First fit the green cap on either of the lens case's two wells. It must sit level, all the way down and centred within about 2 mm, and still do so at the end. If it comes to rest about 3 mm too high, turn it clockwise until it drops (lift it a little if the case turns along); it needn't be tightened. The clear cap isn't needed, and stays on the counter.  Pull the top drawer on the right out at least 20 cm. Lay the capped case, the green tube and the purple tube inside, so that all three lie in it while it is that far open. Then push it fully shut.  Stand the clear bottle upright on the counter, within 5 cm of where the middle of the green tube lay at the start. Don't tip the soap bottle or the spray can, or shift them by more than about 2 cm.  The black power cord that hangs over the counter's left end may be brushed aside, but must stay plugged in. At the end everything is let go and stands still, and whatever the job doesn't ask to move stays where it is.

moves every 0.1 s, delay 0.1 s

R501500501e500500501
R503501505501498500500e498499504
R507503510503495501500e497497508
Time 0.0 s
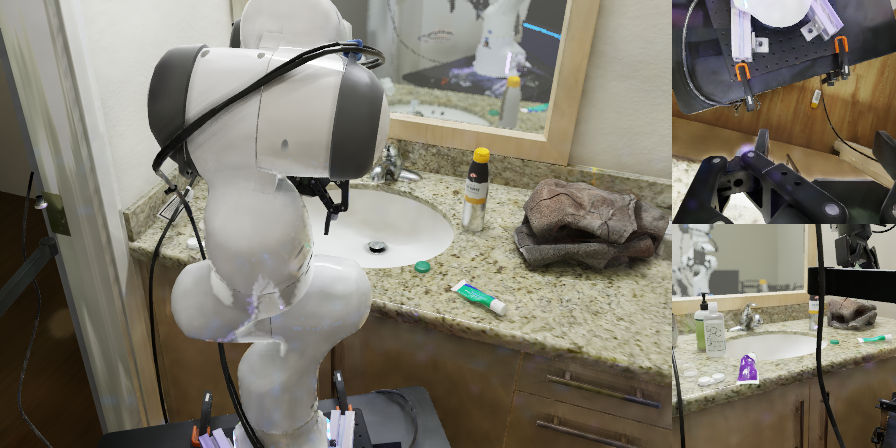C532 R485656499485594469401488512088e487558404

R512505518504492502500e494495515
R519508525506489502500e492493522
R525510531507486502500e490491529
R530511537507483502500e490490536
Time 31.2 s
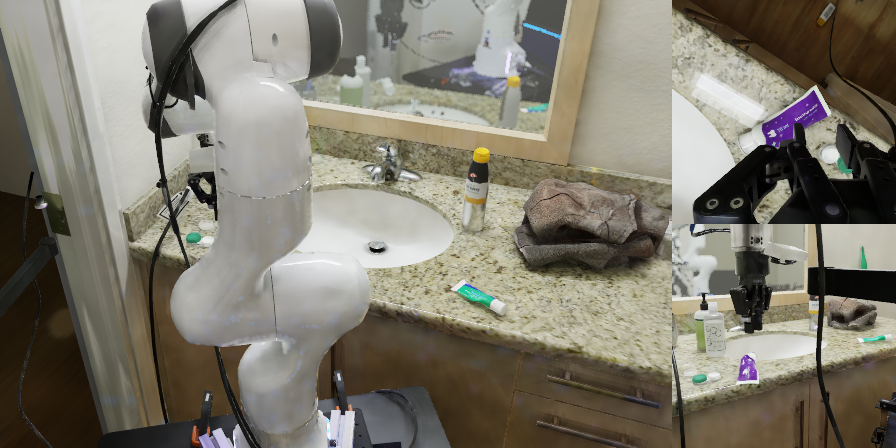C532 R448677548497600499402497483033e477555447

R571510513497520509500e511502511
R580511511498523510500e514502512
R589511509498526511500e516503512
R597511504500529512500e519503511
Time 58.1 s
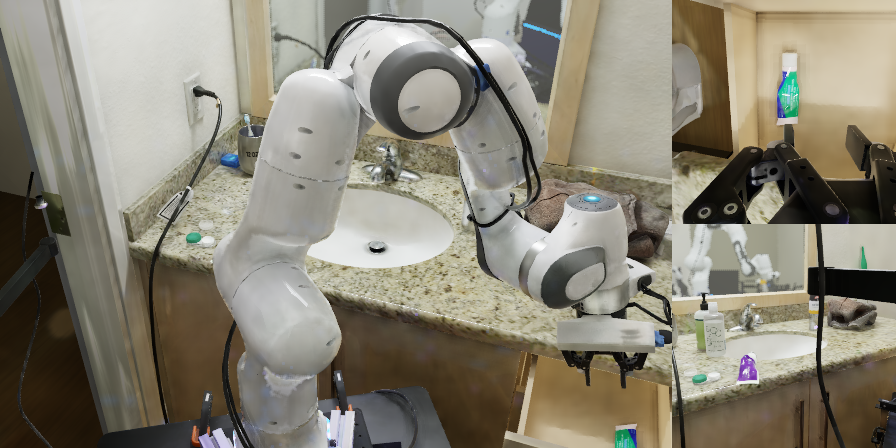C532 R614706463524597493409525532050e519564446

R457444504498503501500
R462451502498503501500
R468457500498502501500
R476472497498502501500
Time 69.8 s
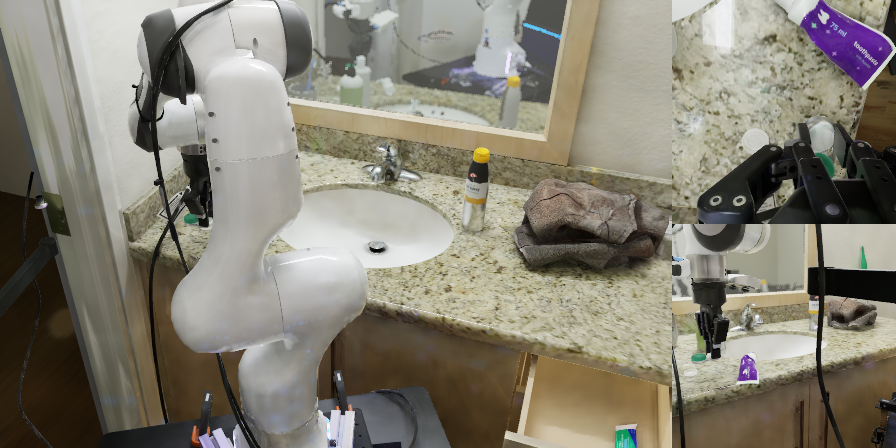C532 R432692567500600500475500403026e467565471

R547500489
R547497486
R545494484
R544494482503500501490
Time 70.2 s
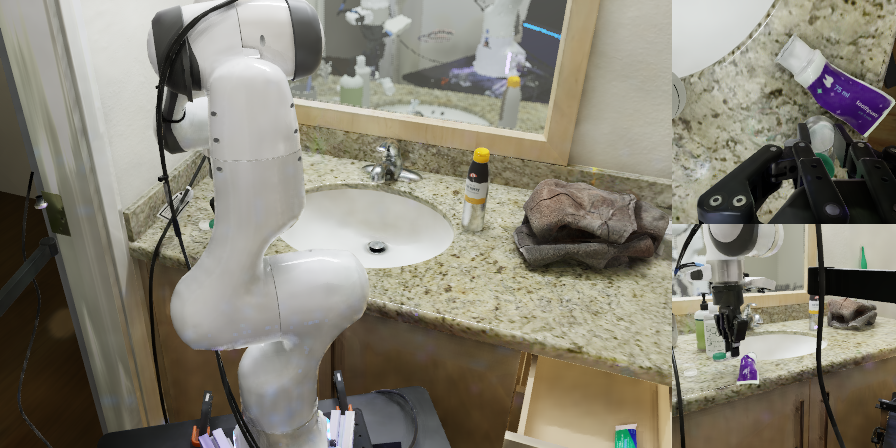C532 R447695565501600497474497403026e471564470

R544494481504500501490
R544494481504500501490
R544494480504500501490
R544493480504500501490
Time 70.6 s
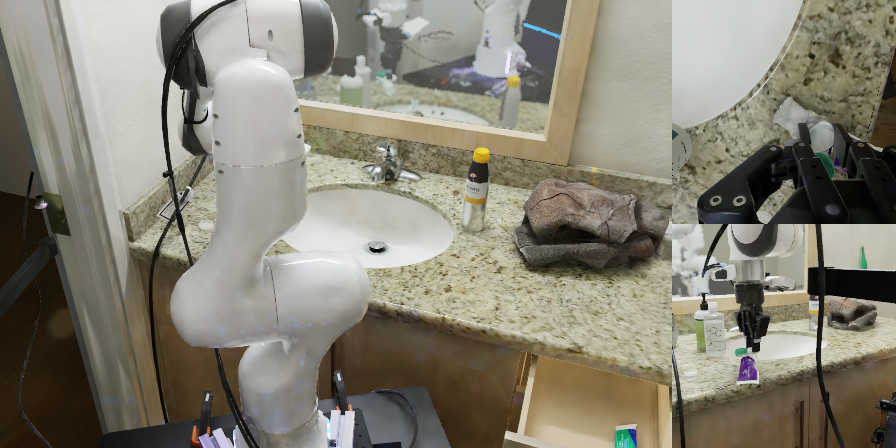C532 R459695561501600497474497403026e474562467

R543493480504500501490
R542493479504500501490
R542493479504500501490
R542493479504500501490
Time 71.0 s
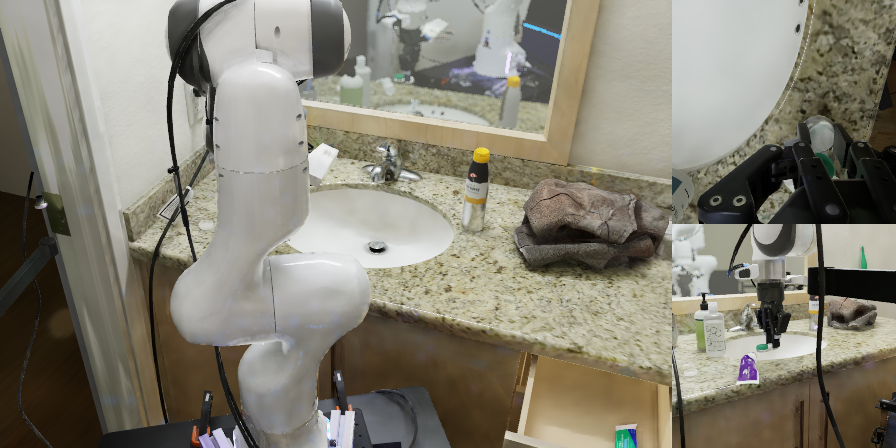C532 R475694555501600496474497403026e479559461

R542493478504500501490
R542493478504500501490
R541493478504500501490
R541493478504500501490
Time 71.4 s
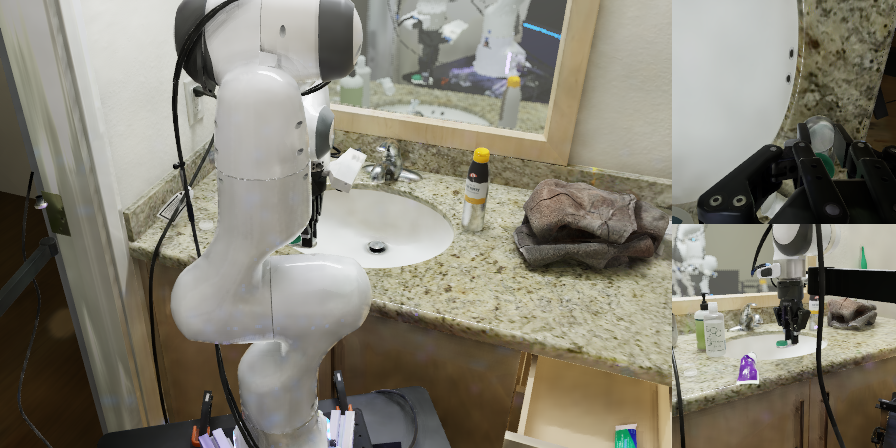C532 R489694549500600496474496403026e482557457

R540493477504500500490
R540493477504500500490
R540493477505499500490
R541493477505499499490
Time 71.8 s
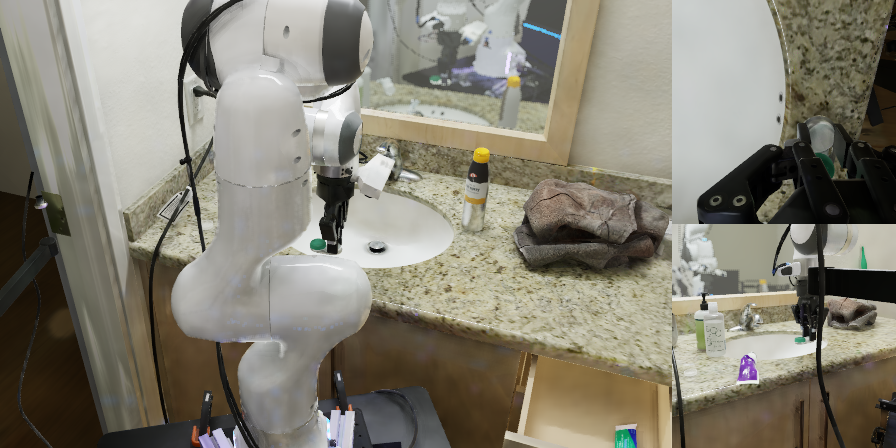C532 R502693542499600496474496404026e485556452

R542493476504499499490
R542493475504499498490
R542493475504499498490
R542493475504499498490
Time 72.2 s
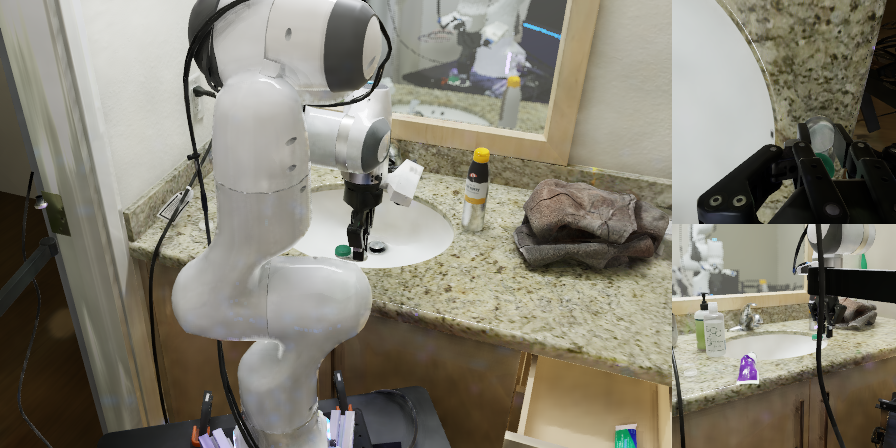C532 R513693536498600497473496404026e487555449

R542493474504499498490
R542493474503498498490
R541493474503498497490
R541493473503498497490
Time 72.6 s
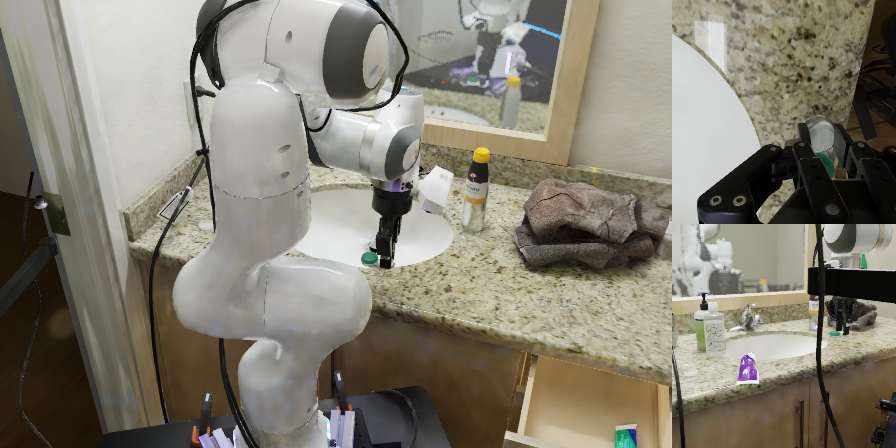C532 R526692529498600497473497404026e489555445

R540494472503499498490
R539494472503499498490
R539494471502499498490
R539494471502498497490
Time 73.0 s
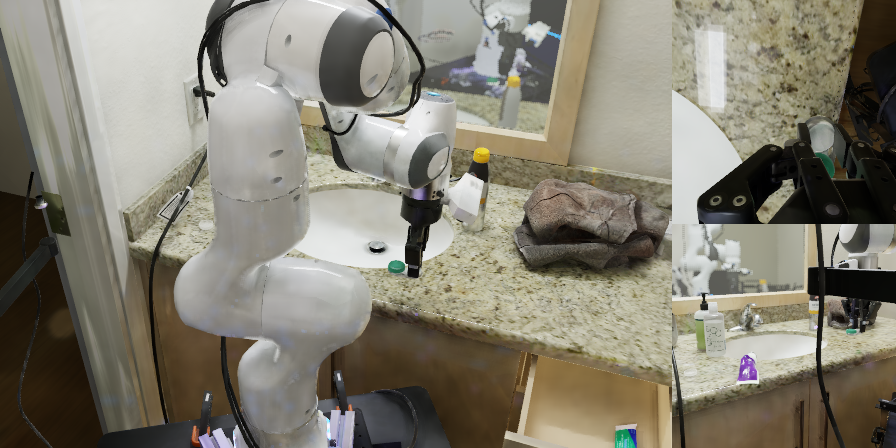C532 R538691521498600498473497404026e491555442

R539495471502498498490
R538495471502498498490
R539495470502499498490
R539495471502499497490
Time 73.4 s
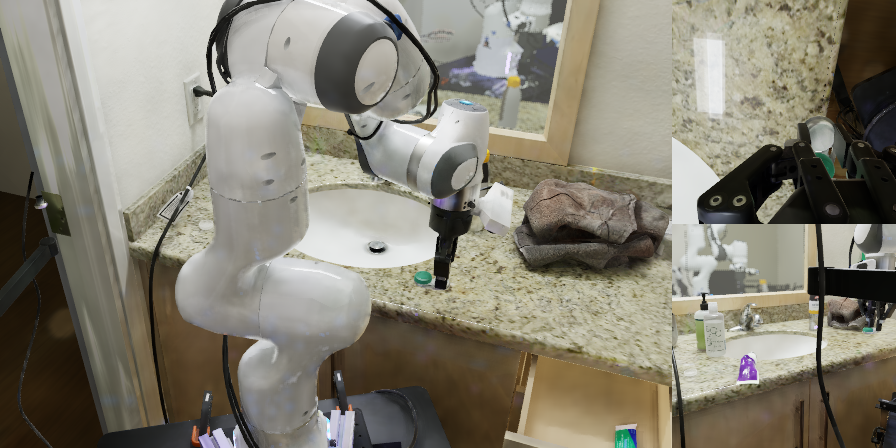C532 R552691511498600498473498404026e493555439

R540495472502502497490
R541496472501504497490
R540496475501506497490
R541498474501512497490
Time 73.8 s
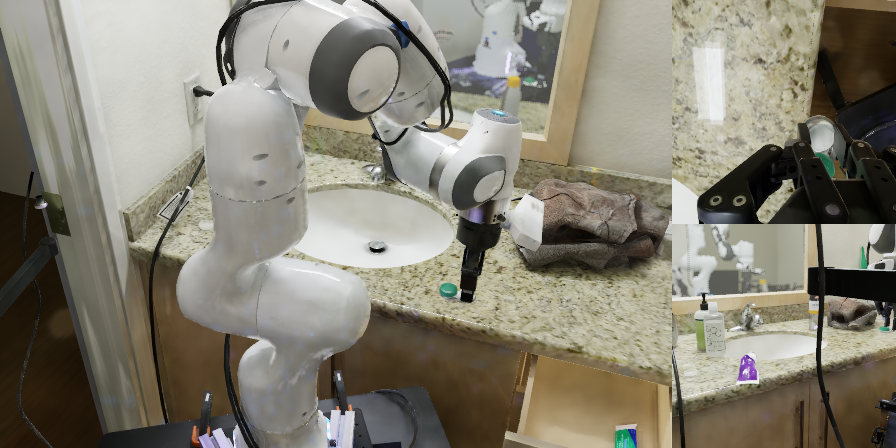C532 R562691502497600499470499405026e495555438

R542501473500518497490
R543504472500523498490
R543505473500526498490
R543507474499528498490
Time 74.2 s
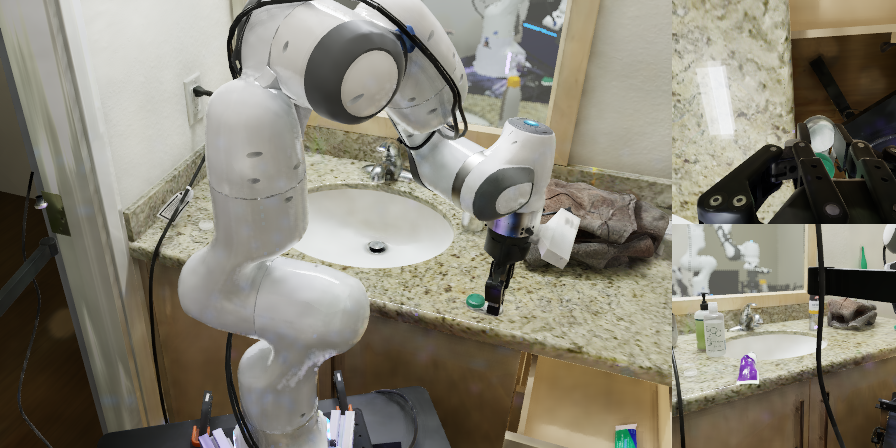C532 R573691492498600500455499411026e497555437

R544509474499528497490
R544511473499529497490
R544512473499529497490
R544515472499529497490
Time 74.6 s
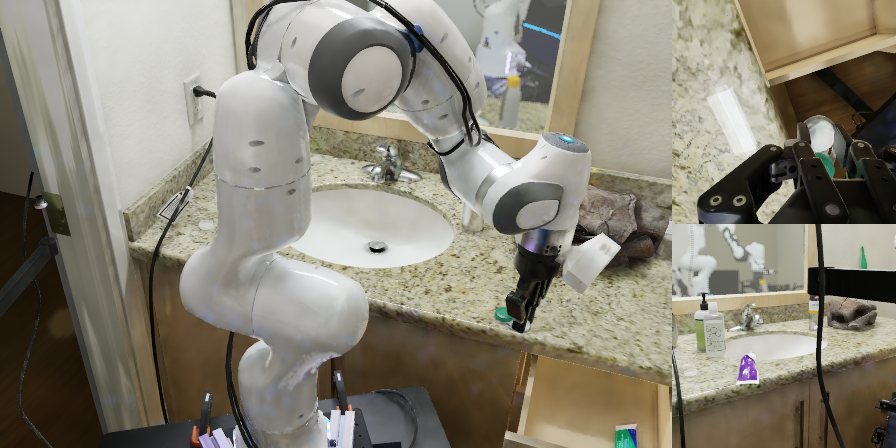C532 R583693483497600501433499426026e500556442

R544516471498529497490
R543519471498529497490
R543522470498529497490
R542526471497529497490
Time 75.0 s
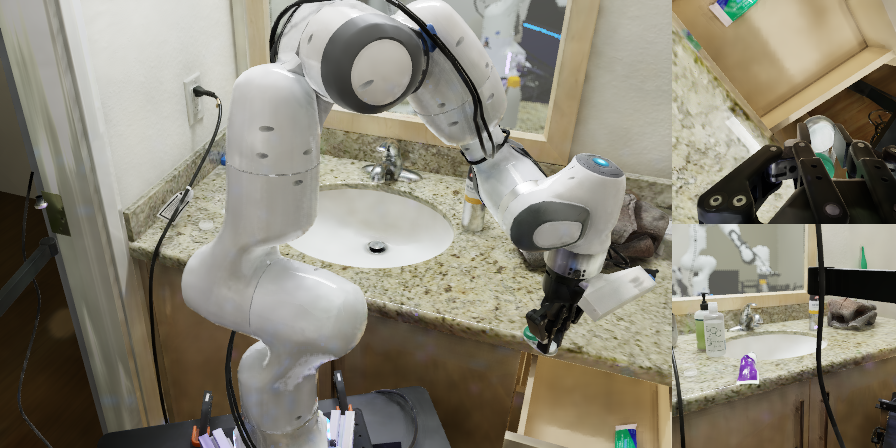C532 R592697474497600502415498447026e505559448

R541529470497529497490
R538533472497529497490
R536536475497529497490
R533541478497529497490
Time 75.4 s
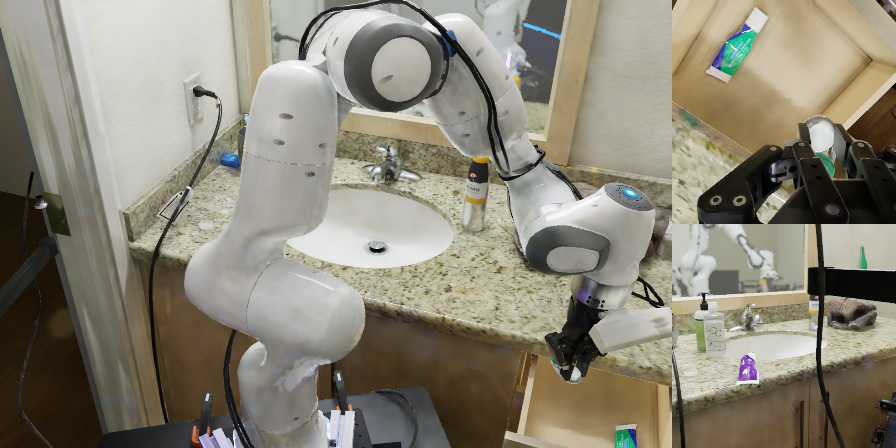C532 R601704465497600502404498473026e513564456

R531544480497528497490
R528547483497528498490
R525549485497529498490
R522551489497529498490
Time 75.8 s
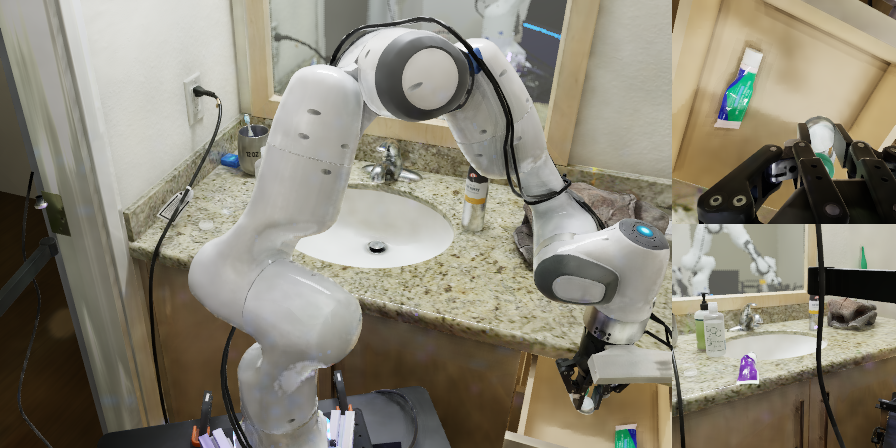C532 R606715460497600502400497496026e521571463

R520552491497529497490
R518549494497525497490
R516546496497521497490
R515543497498514497490
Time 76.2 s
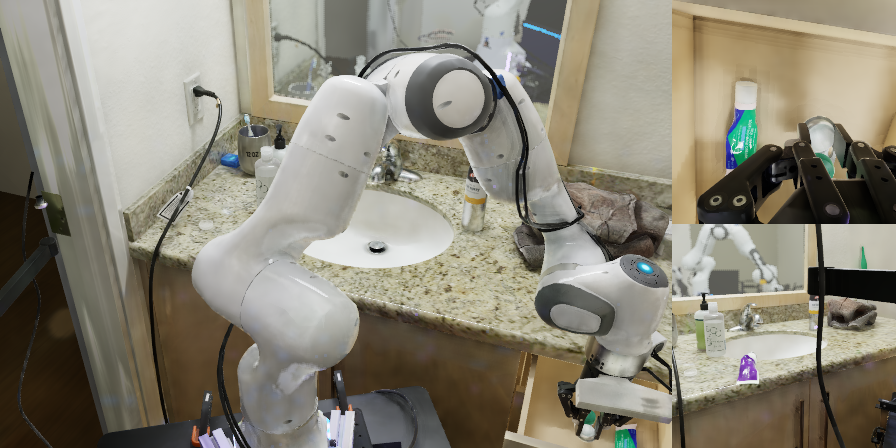C532 R608730457497600502403497525026e530582469

R514541498498509497490
R513529498498506497490
R513517497498504496490
R513507498499503496490
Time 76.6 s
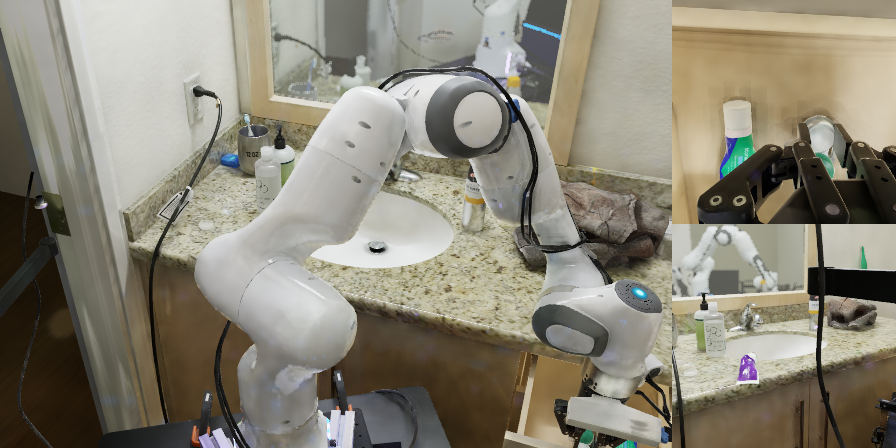C532 R609741456496600501405496532026e536589471

R511504498499503496490
R510504498499503497519
R509504498498503497519
R507504498499502497519
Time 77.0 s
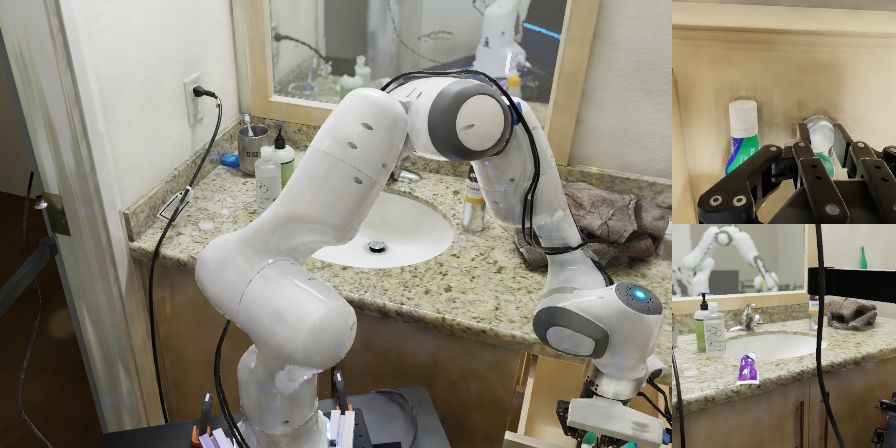C532 R611741456498600501406498533030e536590471

R505504499499502498513
R502502499
hold
R501498501
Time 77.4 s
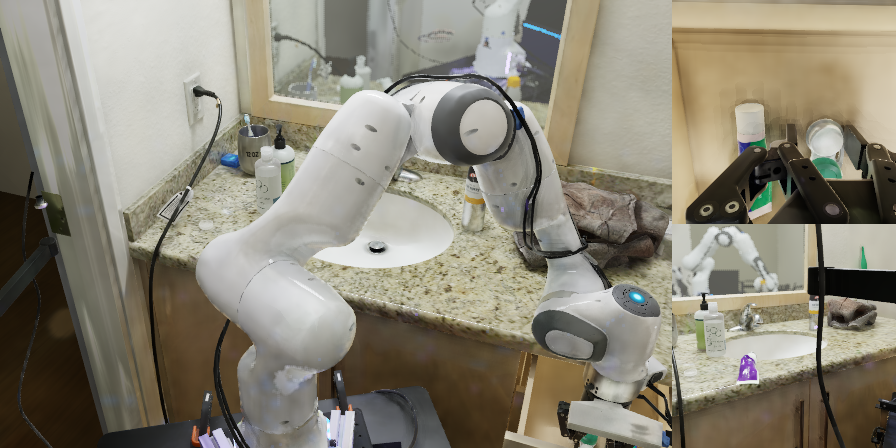C532 R612743456500600500406500535046e537591472

R500498500
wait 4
R499482500
R499466500
R499446501
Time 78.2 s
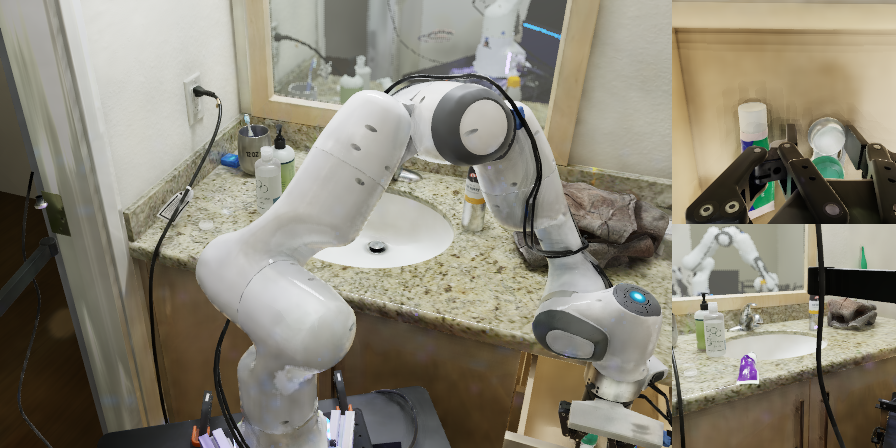C532 R613742456501600500406501535046e537590471

R494431502
R486420504501499503511
R481416504501499504511
R477415503501499505510
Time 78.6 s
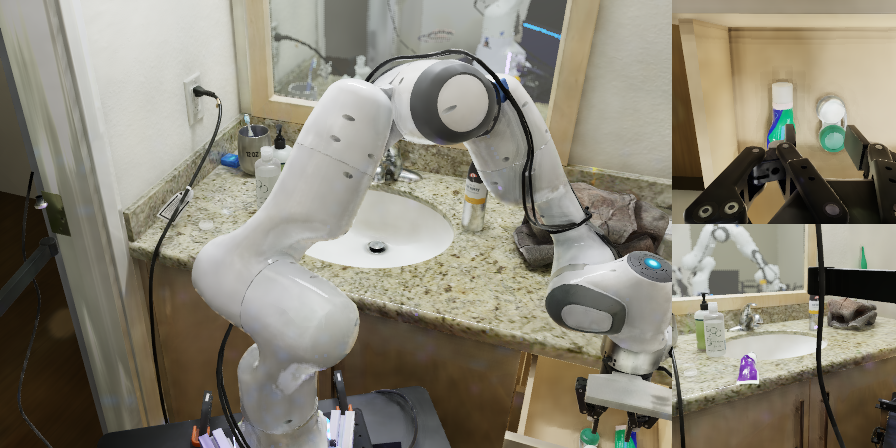C532 R618725455504600499407504535052e530582470

R476416502502499505500
R475424502502499505500
R475431502502500505500
R476455502501500505500
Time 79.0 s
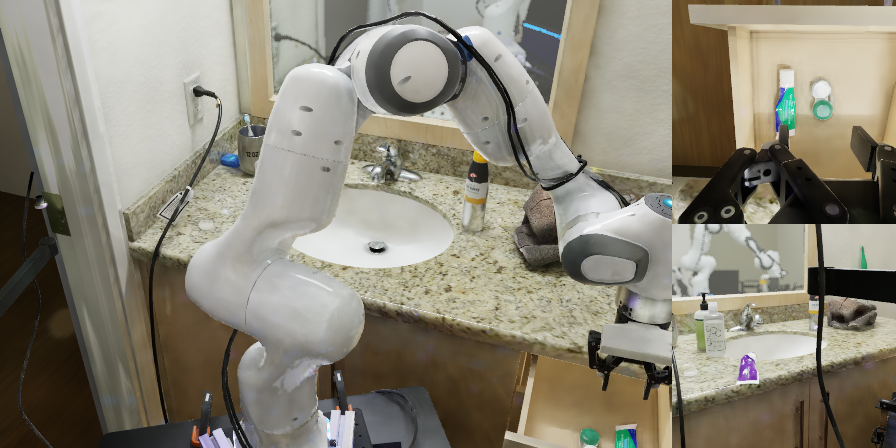C532 R618703456504600499406504535058e519570464

R477475502501499505500
R478492500500499504500
R480499498499499504500
R482501498499499504500
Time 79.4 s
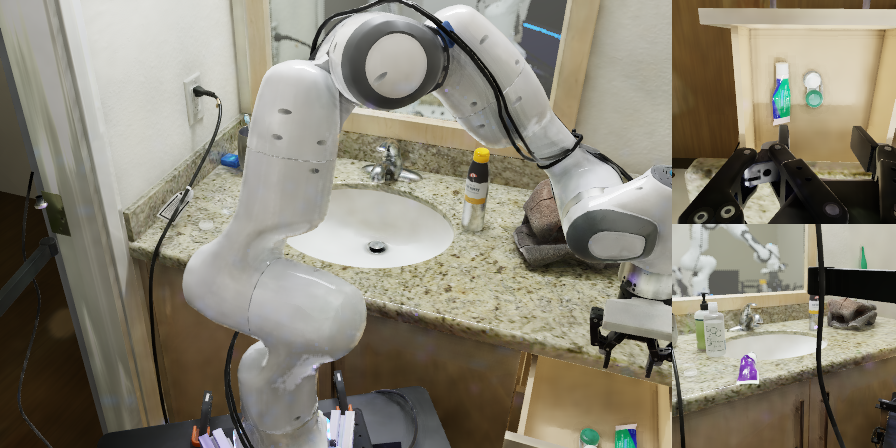C532 R616692457503600501407503535058e513564457

R484499498499499504500
R487498499499499503500
R491496500
R495497501
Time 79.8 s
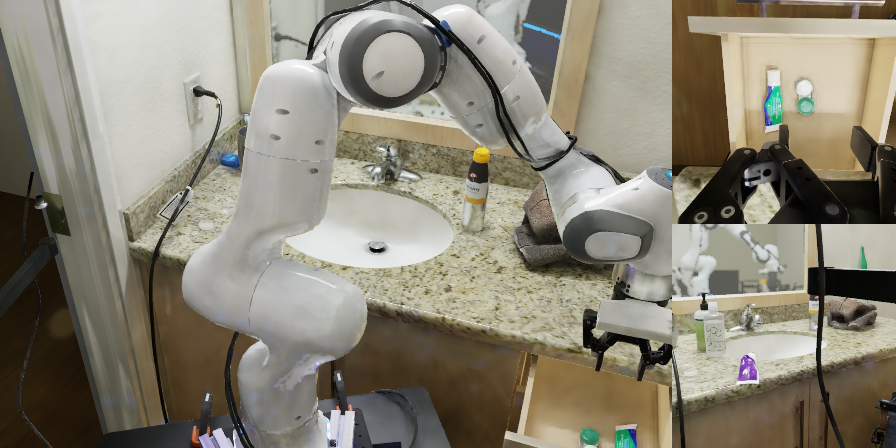C532 R613693456501600499406501535058e512564457

R498498501
hold
hold
hold
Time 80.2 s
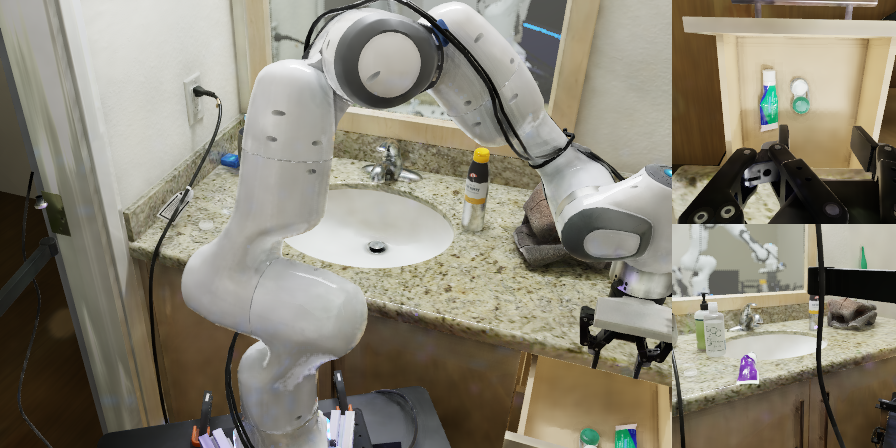C532 R612692456500600500406500534058e511563455

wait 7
R501501501e501501502
R500502507e501501503
R497503517500501501500e499501504
R494504529500502501500e498501506
R490504542500503501500e496501508
R486504552499504501500e494501509
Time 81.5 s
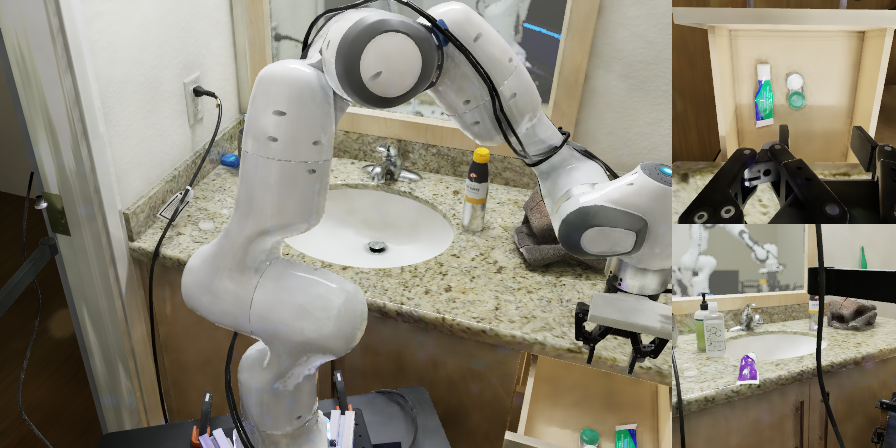C532 R611692459499600500406499535058e511563456

R481505561499504501500e493501510
R476505568499505501500e491500510
R471504574499506501500e490500510
R466503578500506501500e488499509
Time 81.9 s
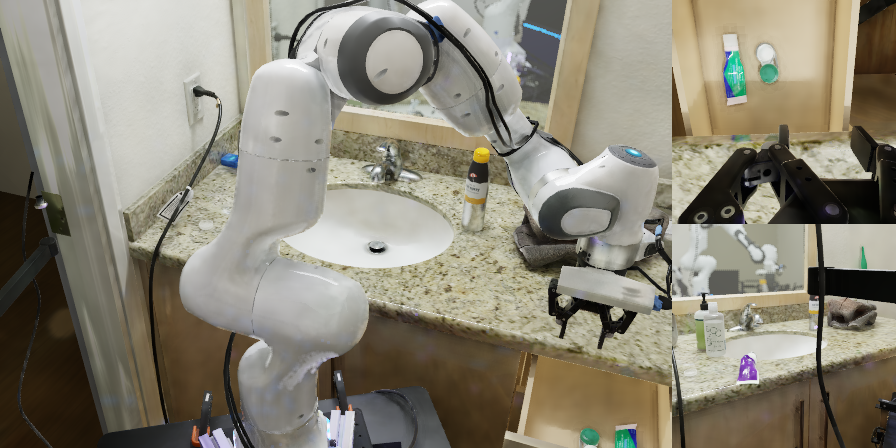C532 R605694476497600499408498539058e509563459

R459501582500506500500e486499508
R452500584500507500500e484498508
R444500585500507500500e483497507
R436499585500508499500e482497506
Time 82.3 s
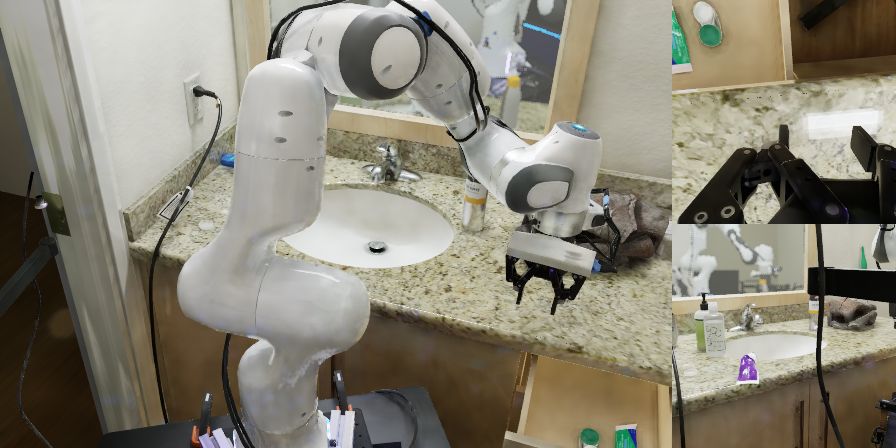C532 R590697504496600497411497545058e504564464

R429499583500508499500e481497506
R423498580500508499500e480497506
R417498575500508498500e479497505
R413498570500508498500e479497504
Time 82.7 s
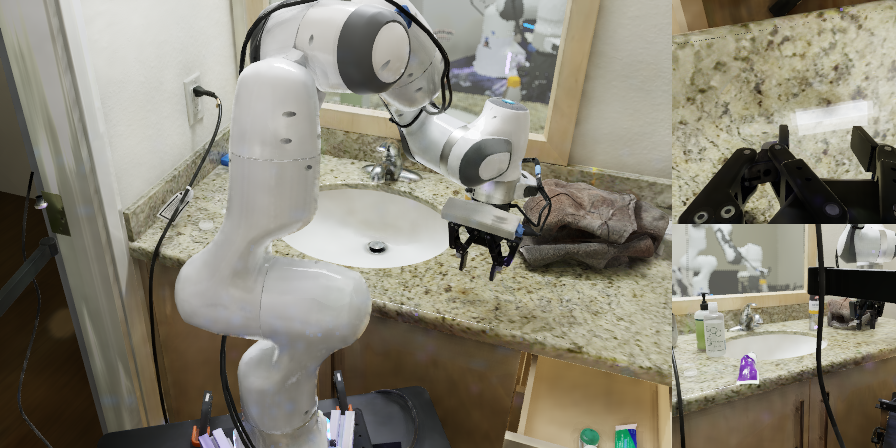C532 R566697530495600496414498551058e498563466

R408497564500509498500e478497503
R405496558501509498500e478497502
R403495551501508497500e478497501
R403495544502508497500e478497499
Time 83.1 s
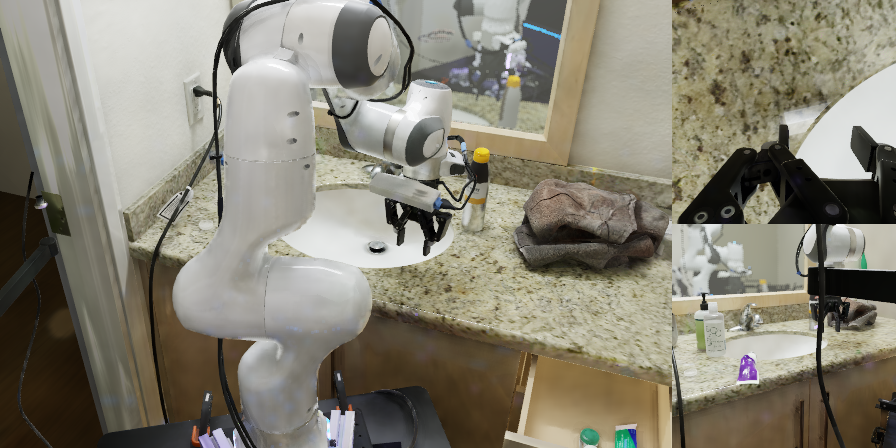C532 R540697548496600495418499557058e492563468

R403495537502508497500e479497498
R404495530503508498500e480497498
R407495523503507498500e481497497
R411494517503507498500e482497496
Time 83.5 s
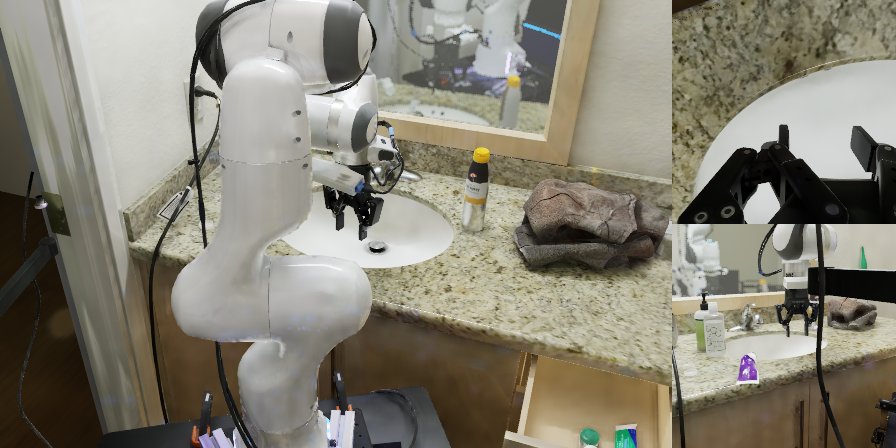C532 R505696561498600495423501563058e484562468

R417494511503507498500e483497495
R423495506503506499500e485497495
R430495503503506499500e487498495
R438496500503505499500e488498495
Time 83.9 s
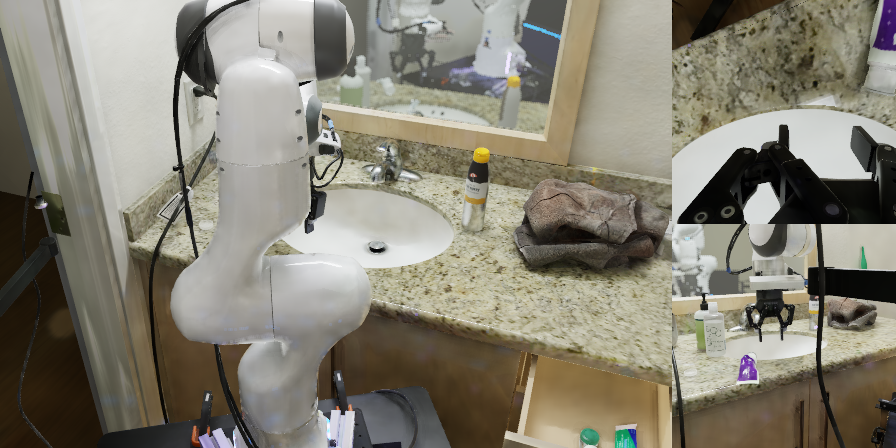C532 R481694564500600497426502567058e479562467

R447496499503504500500e490498495
R457497498503504500500e492498495
R468498498503503500500e494498496
R479499498502502500500e497499497
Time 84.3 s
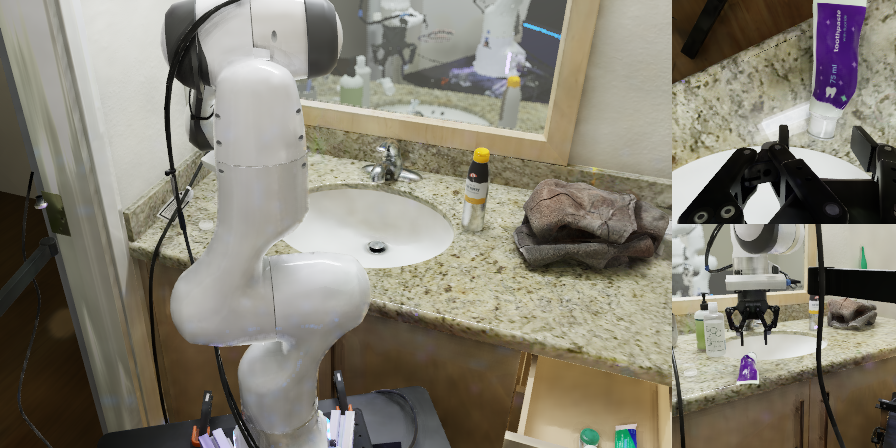C532 R462693563500600498429501571058e476561466

R489500499e498499497
R495500499
R498501500
hold
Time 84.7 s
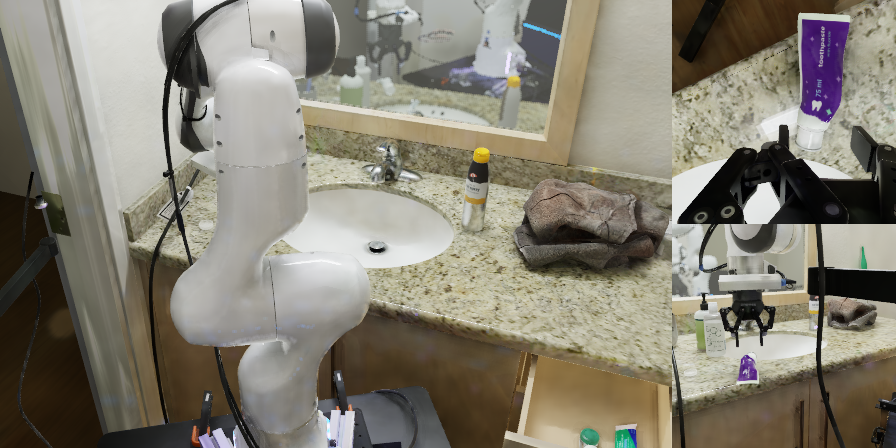C532 R458692563501600499430501571058e475561466

hold
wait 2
R498501499
R499501498
R500501498
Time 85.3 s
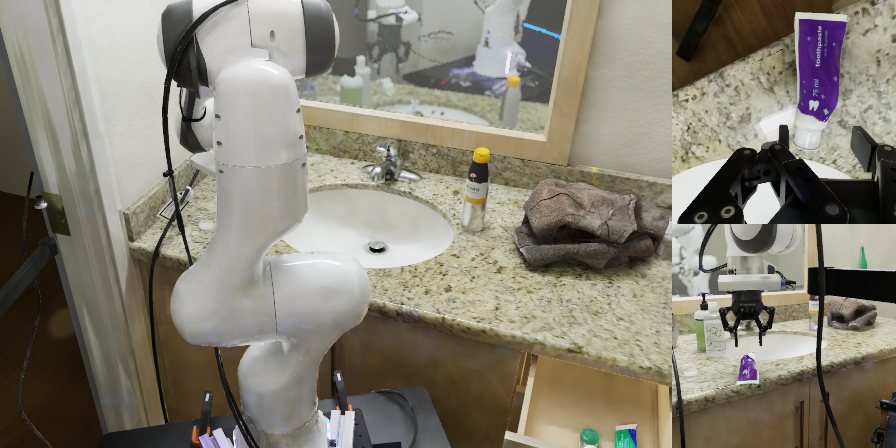C532 R458692563500600500430501572058e475561466

hold
hold
hold
hold
